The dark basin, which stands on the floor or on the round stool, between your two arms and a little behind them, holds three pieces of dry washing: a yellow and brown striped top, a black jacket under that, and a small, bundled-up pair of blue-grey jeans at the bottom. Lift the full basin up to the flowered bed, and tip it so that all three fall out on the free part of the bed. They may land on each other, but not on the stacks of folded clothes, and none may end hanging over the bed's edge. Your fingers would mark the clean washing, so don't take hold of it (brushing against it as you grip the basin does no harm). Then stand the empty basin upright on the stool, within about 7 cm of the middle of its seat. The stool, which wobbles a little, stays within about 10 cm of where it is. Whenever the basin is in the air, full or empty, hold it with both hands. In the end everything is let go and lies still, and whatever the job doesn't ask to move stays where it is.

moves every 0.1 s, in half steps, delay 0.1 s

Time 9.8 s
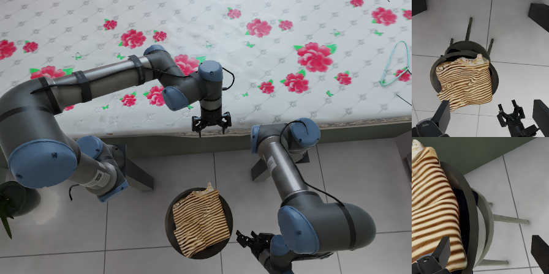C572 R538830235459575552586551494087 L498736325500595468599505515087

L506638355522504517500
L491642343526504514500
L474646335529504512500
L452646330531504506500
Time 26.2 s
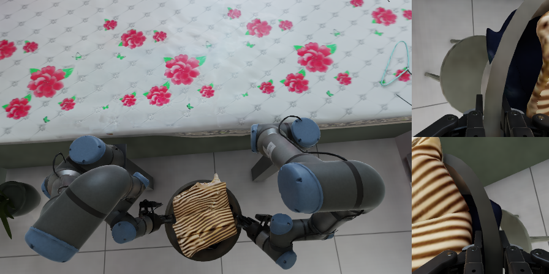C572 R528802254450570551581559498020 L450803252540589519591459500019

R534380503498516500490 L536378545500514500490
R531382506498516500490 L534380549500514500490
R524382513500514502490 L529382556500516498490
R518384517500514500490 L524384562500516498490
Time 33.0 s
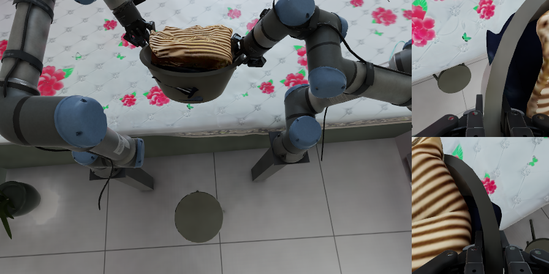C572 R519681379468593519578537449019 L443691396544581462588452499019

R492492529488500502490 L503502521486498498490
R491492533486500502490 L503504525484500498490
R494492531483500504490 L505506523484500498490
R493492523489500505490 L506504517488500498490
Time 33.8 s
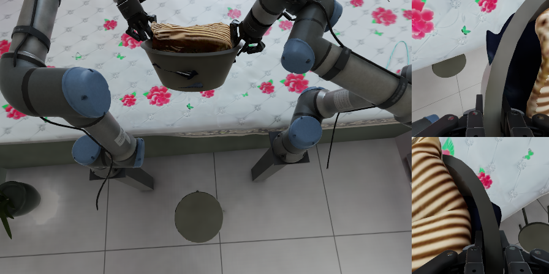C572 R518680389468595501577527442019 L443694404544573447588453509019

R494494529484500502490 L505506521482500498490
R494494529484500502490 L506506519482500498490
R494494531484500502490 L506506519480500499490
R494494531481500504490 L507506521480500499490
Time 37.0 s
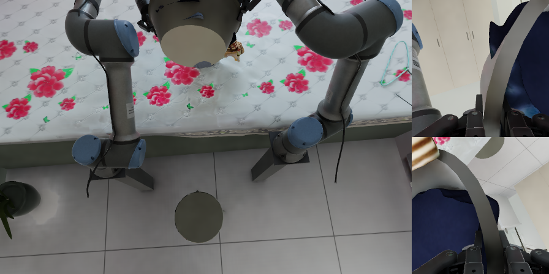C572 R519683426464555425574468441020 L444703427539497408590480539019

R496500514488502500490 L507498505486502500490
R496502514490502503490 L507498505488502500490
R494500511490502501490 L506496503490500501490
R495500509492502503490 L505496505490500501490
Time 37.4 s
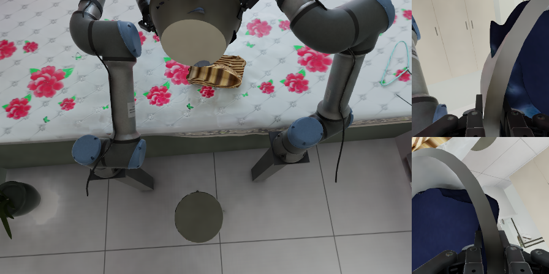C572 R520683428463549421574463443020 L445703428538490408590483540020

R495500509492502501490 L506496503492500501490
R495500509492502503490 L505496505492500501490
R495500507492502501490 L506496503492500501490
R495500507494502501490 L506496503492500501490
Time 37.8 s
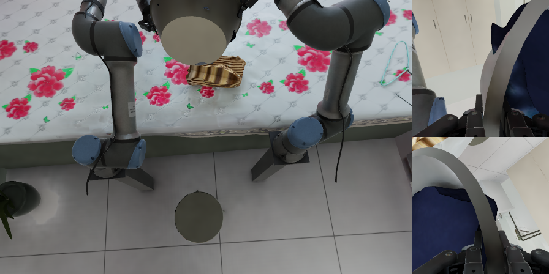C572 R520684430462544419573461445020 L445703429538486409590486540020

R495500507494502501490 L506498503494500501490
R495500507494502501490 L506498503494500501490
R495500505494502501490 L506498503494500501490
R495500505 L506498501494502501490
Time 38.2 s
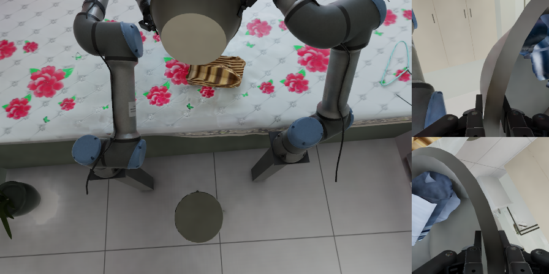C572 R520684431462541417573459446020 L445703430538482409591487541020

R495500505496500501490 L506496501494502501490
R495500507494500501490 L506498501494500501490
R495502507494502501490 L506498503494500501490
R495502507494502501490 L506498503
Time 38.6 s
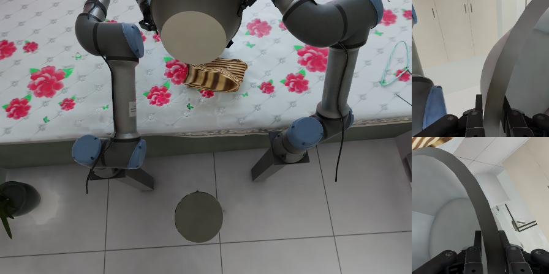C572 R520684432462539416573457447020 L445703430538480410591489540020

R495502505 L506498503494500501490
R495502505494502501490 L506498503494500501490
R495500505 L506498503
R495500503 L506498501
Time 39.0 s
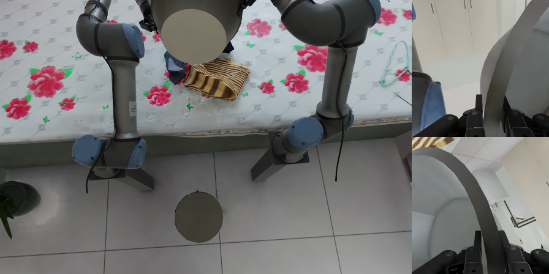C572 R520684432461536415573456448020 L445703431538477410591491540020

R494500503 L506498499
R496500501 L506498499
R494500501 L506498499
R494500501 L506498499
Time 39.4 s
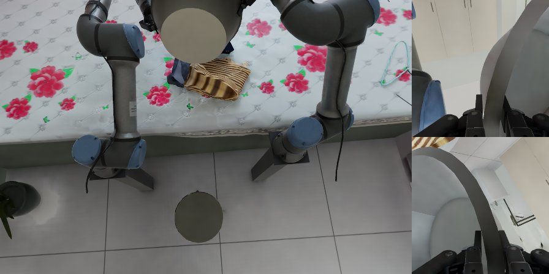C572 R520684433461535415573455448020 L445703431538477410591491540020

R494500501 L506498499
R494500501 L506498499
R494500501 L506498499
R493498489504500501490 L505496491502500498490
R493496479508500501490 L504496482508500499490
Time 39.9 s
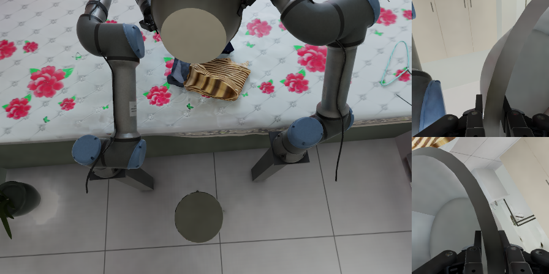C572 R520684433461536415573455448020 L445703431538477410591491540020

R492492469512500502490 L504494474512500500490
R492492469512500500490 L502492474512500500490
R492492469512502500490 L502492474512500500490
R492492469512502500490 L501492476512500500490
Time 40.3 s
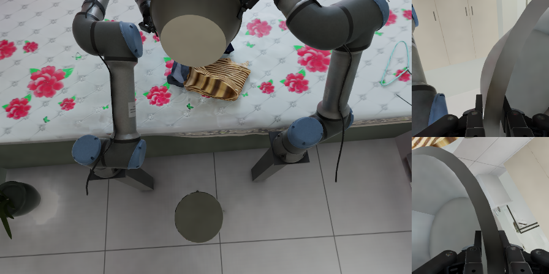C572 R519683427461541418573459445020 L445703427537482409591488540020

R494492469512502500490 L501490476512500500490
R493492475510500501490 L500492482508500499490
R493494475510500501490 L503494480508500499490
R494496473510500501490 L501494480510500499490
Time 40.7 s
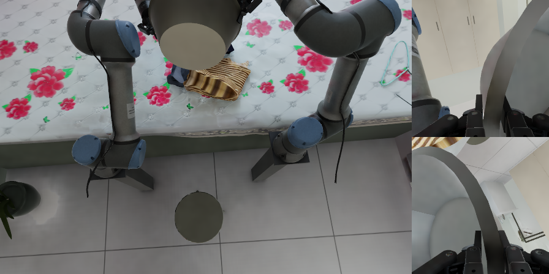C572 R519682422461547421572463442020 L444702423537488408591484538020

R494494469512502500490 L501492476512500500490
R494494469512500500490 L501492476512500500490
R494494469512500500490 L501492476512500500490
R494494469512500500490 L501494476512500498490
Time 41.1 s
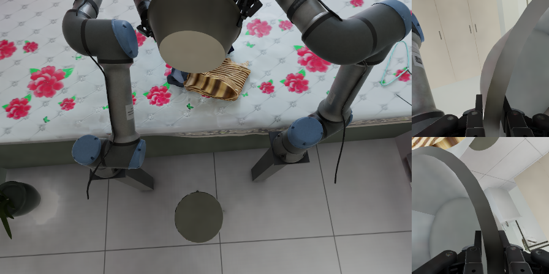C572 R519682417461553425572467439020 L444702419537495407591481537020

R494494469512502500490 L501494476512500498490
R495494479508502499490 L502494482508500499490
R495496477508500501490 L502494482510500499490
R495496475510500501490 L503494480510500499490
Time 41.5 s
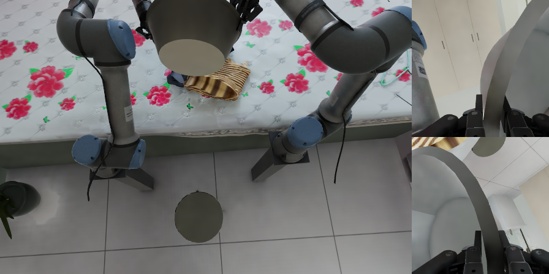C572 R518681412462558428572470437020 L444701416537501407591478536020

R494496467514500500490 L502494474512500500490
R494494469514500500490 L501494476512500500490
R494496469514500500490 L501494476512500500490
R494496469512500502490 L501494476512500500490
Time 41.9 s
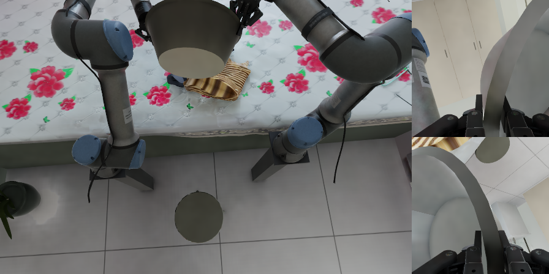C572 R518681406462564433572475435020 L444701412537508407591475534020

R496496469512502500490 L501494476512500500490
R496496469512500500490 L503494476512500498490
R496496469514500500490 L503494476512500498490
R496496469514500500490 L503494476512500498490
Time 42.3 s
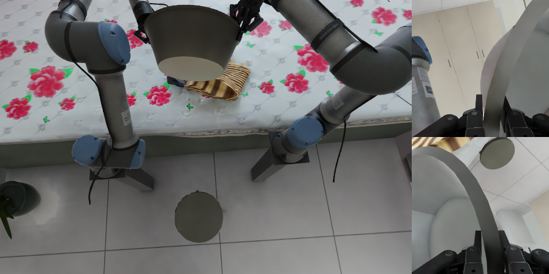C572 R518680401462569438572480433020 L443700408537515408591472531020

R496496467512500500490 L503494476514500500490
R496496467512500500490 L501496476514500500490
R496498467512500500490 L501496476514500500490
R496498471512500502490 L503496478510500499490
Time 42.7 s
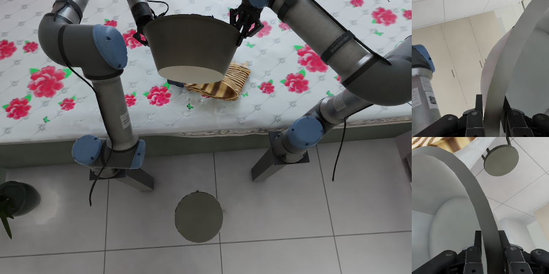C572 R518680395463574444571485432020 L443700404536523410591469529020

R496498471512500502490 L503496478512500500490
R496498471512500500490 L503496478512500498490
R496498469514500500490 L503496476514500498490
R496500469514500500490 L503496476512500498490
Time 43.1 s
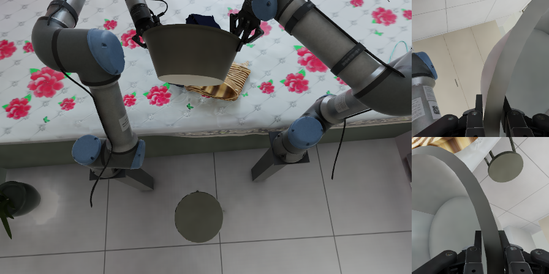C572 R517680389463579450571490431020 L443700400536529412590466526020

R498500467514500500490 L504496474512498500490
R498498467514500500490 L504496474512500498490
R498498473512500500490 L503496480512500500490
R497500475512500502490 L502498482512500500490
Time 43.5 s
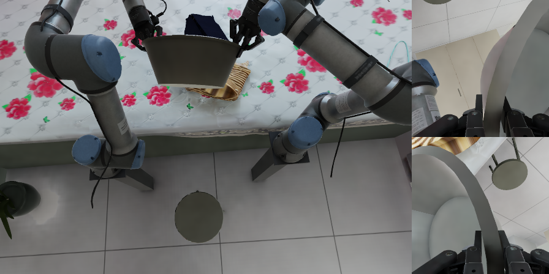C572 R517680384464583457571495430020 L443699396537536414590463523020

R498502473512500502490 L503498478512500500490
R498502467512500500490 L504498474512500498490
R498500467514500500490 L503496476514500498490
R498500469514500500490 L503496476514500498490
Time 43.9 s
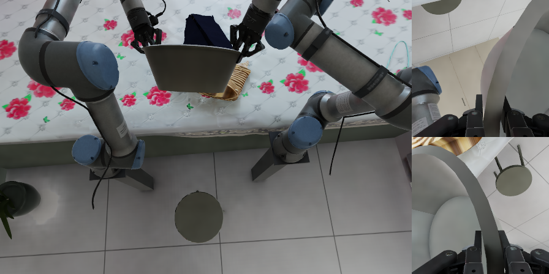C572 R517681378464586464571500430020 L444699392537543417590461520020

R498502469514500500490 L503496476514500498490
R497500475510500499490 L503498480510500499490
R499502476510500499490 L505498480510500499490
R500502474512500500490 L505500480510498499490
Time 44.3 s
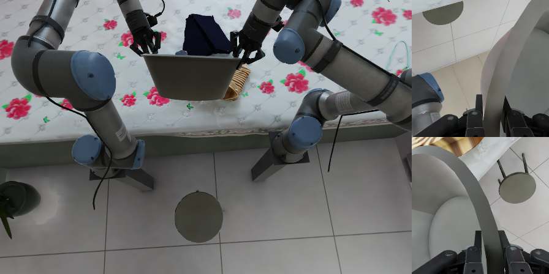C572 R517681373465589471571505430020 L444699389537549421589459517020

R498504469514500500490 L503500476512498498490
R498504469514500500490 L503498476514500498490
R498504469514500502490 L503498476514500498490
R500502468514500500490 L505498476514500500490
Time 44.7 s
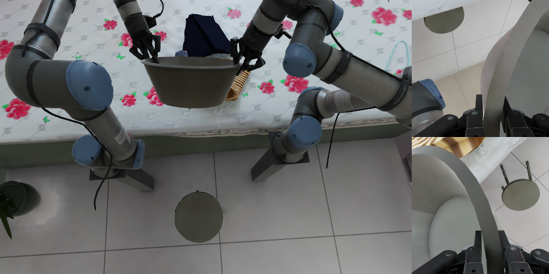C572 R518682368466591479571511431020 L444699385538555426589457513020

R499502478510500501490 L505500480510500499490
R499502478510500501490 L504500482510500499490
R499504476512500502490 L503500478510500497490
R500504470514500500490 L504500474514500498490
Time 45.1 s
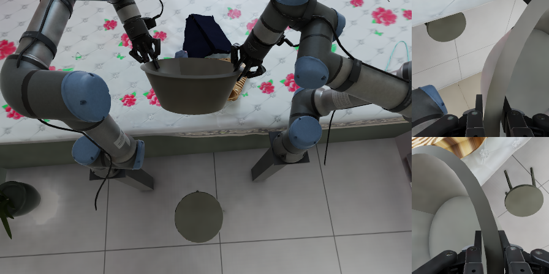C572 R518683363466593485571515432020 L444700381538560430589455510020

R500504470514500500490 L504500474514500498490
R502506470514500500490 L505500476514500500490
R500506470514500500490 L505500475512500500490
R501504478510500499490 L504500482510500499490
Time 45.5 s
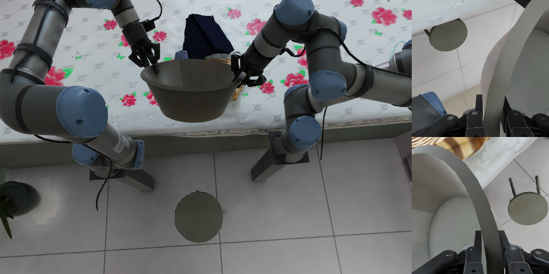C572 R518684358466594494572521434020 L445700377539566436589454506020

R501504478510500499490 L503500480510498499490
R501506478512500500490 L505500480510498497490
R502508470514500500490 L505502475512500498490
R502508472514500500490 L505502476514500498490
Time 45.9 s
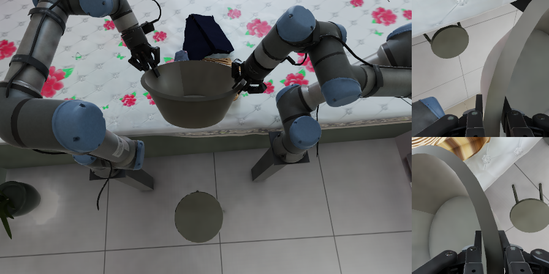C572 R519686353467594500572525435020 L445700373539570441588453503020

R502508470514500500490 L505502475514500500490
R502508472514500500490 L504502474514500500490
R501506478510500501490 L505502480510500499490
R501508478510500501490 L505504480510500497490
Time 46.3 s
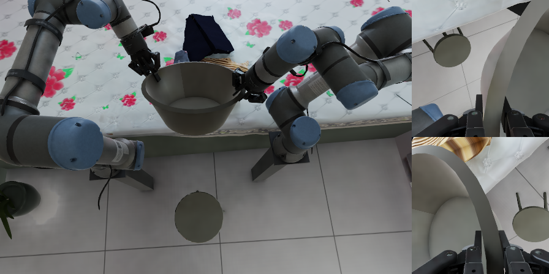C572 R519688348468594509572530438020 L446700369540575447588453499020

R501510476512500502490 L505504478510498497490
R502510470514500500490 L505504475512500498490
R504510472512500500490 L505504475512500500490
R504508472512500500490 L505504475512500500490
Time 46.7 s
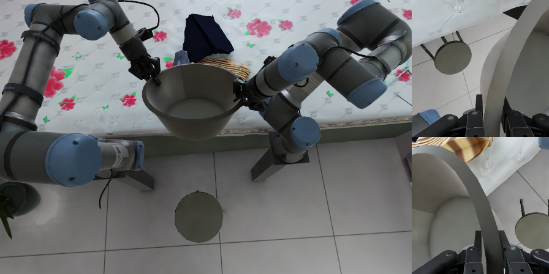C572 R520690343468593516572535440020 L447701365541578453587452495020

R502508472512500500490 L504504472512498500490
R501506476512500500490 L503504478512500500490
R501508476510500501490 L505506478512500500490
R504510474512498502490 L505506476512500500490
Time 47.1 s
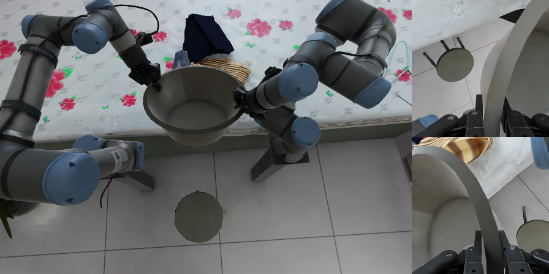C572 R520692338469592523573539443020 L447702361541582459587452492019

R504512472512498502490 L506506473512498498490
R504512472512500500490 L506506473510498497490
R504512472512500500490 L505506475510500499490
R502512472512500500490 L505506475512500500490
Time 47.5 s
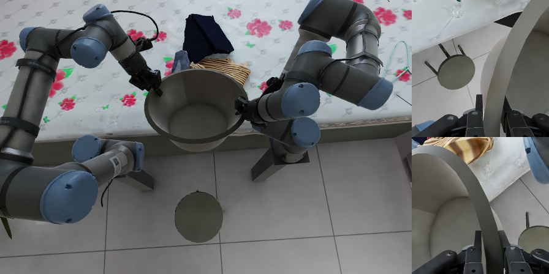C572 R521694333469590530573543447020 L448703357542584465587452489019

R504512472512498500490 L504506474512500500490
R501510478508500499490 L503506478510500499490
R503512478508500499490 L505506478508500499490
R503512478508500499490 L505506476508498499490
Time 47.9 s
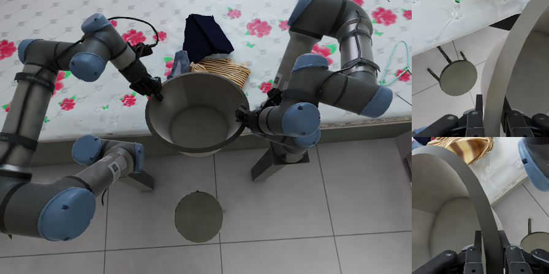C572 R522696328469588535573546450020 L449704352542586471587453485019

R506514473510498499490 L506508473508498499490
R506514473510498499490 L506508473510498499490
R506516473512498500490 L506508473510500499490
R504516472512500502490 L506508473510500499490
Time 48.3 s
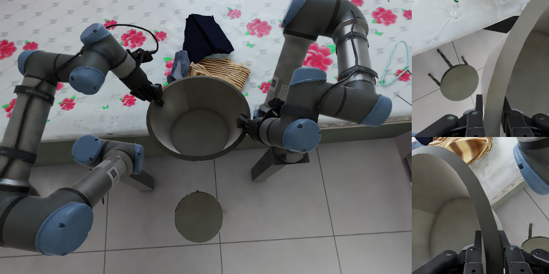C572 R523699324469586540574548453020 L450706348543588477587453483019

R504516472510500501490 L506508473510500499490
R506514473510500499490 L506508473510498499490
R502510484506500499490 L504504482506498499490
R502510482506500499490 L504506482504500499490
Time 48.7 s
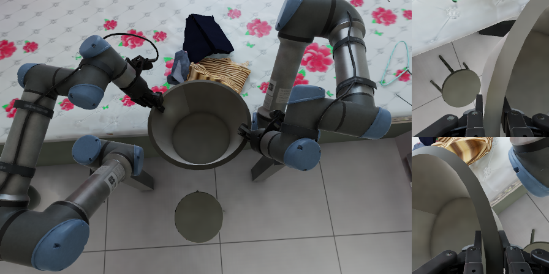C572 R524701319469583546574551457020 L451707343543589483587454481019

R503512480506498501490 L505508478506500499490
R506516473508498501490 L506510471508500499490
R505516475508498501490 L506510471508498499490
R506516473508500499490 L506510471506498499490
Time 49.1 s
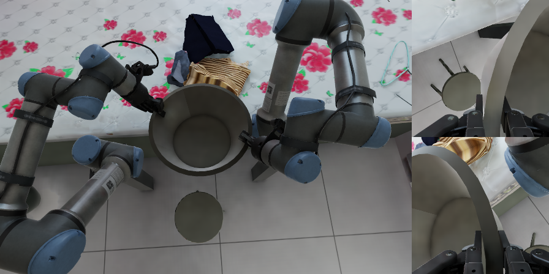C572 R525704315469582549575553459020 L451708339543589486587455479019

R506516473508498499490 L504512470508498499490
R504516472508498499490 L504510470508498499490
R506516473508498501490 L504510470508498499490
R502510482 L505506480
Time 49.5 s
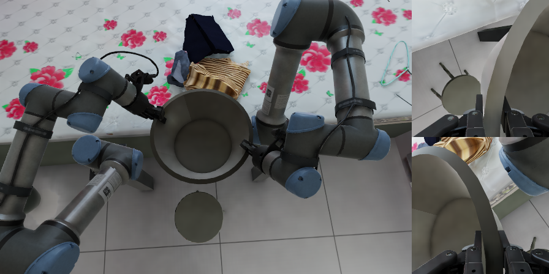C572 R526707309469579553575555463020 L452711333544589492587455478019

R504510482 L505508480504500501490
R505512480504498499490 L503510478504500501490
R505518475506498499490 L504514470506500499490
R505518475506498499490 L504514470
